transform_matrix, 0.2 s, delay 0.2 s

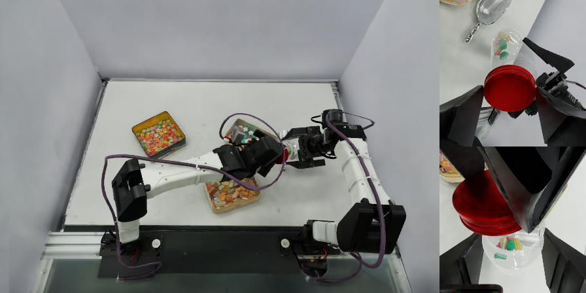R 274 -233 173, 35 31 -88, 90 14 40, 73. L 234 -177 217, 66 -44 -61, 45 -41 79, 64. Camera -175 10 943, 52 -1 -86, 0 -100 1
right matrix: -0.250 0.904 0.348 0.274 0.940 0.140 0.311 -0.233 0.232 0.405 -0.885 0.173; gripper: 0.073
left matrix: 0.599 0.452 0.661 0.234 0.798 -0.410 -0.442 -0.177 0.071 0.792 -0.607 0.217; gripper: 0.064

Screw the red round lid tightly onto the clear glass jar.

right matrix: -0.247 0.904 0.349 0.274 0.941 0.138 0.310 -0.233 0.232 0.405 -0.884 0.173; gripper: 0.032
left matrix: 0.592 0.457 0.664 0.249 0.803 -0.408 -0.435 -0.191 0.072 0.790 -0.609 0.200; gripper: 0.023
